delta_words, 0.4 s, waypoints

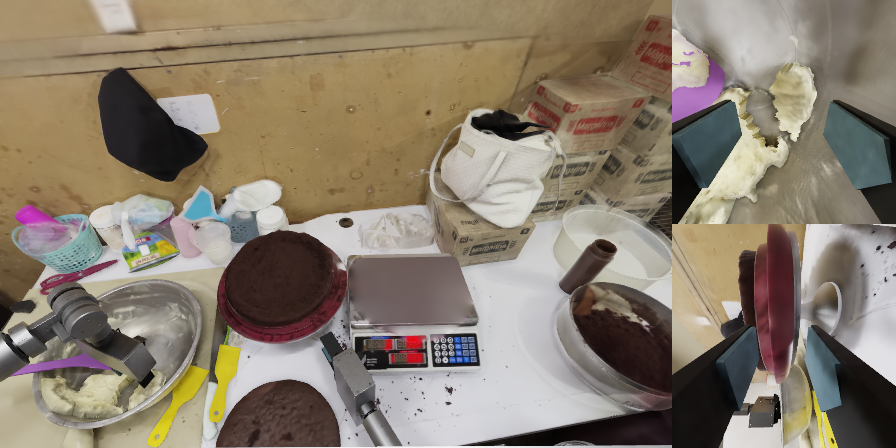R -22 694 325, -49 9 87, 5 100 -7, 36. L -464 744 284, -2 100 -6, 93 -1 -37, 64. Base. Camera 833, -1 70 72, 100 1 0

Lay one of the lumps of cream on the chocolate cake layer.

R right 0 close 2 L left 1 down 3 near 1 tipaway 0 close 1 B500500500
